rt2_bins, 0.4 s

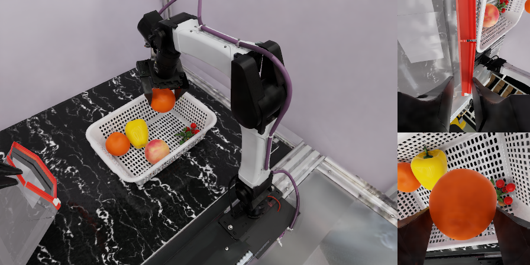R 377 -291 176, 41 1 -91, -32 -94 -15, 77. L 363 125 206, 6 -74 -67, 6 -67 74, 25. Camera -126 2 698, 48 -42 -77, -66 -75 0

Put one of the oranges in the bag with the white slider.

0 128 159 138 139 100 175 82 127 128 128 128 128 128 255
